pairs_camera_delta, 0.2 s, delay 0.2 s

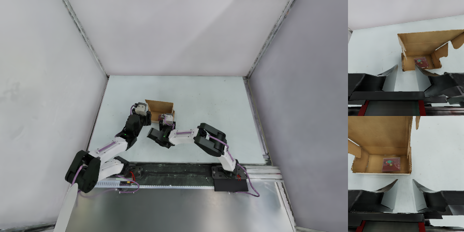R -32 65 1034, 14 -57 81, 99 10 -10, 44. L -175 -12 985, 21 -67 71, 98 18 -11, 53. Camera 985, -1 -50 -87

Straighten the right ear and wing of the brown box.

R: position x=-2 y=-2 z=-1 rotation rx=+0.2 ry=-0.4 rz=+0.0 grip=-1 | L: position x=-8 y=-20 z=-13 rotation rx=+5.4 ry=-1.0 rz=-3.5 grip=+1
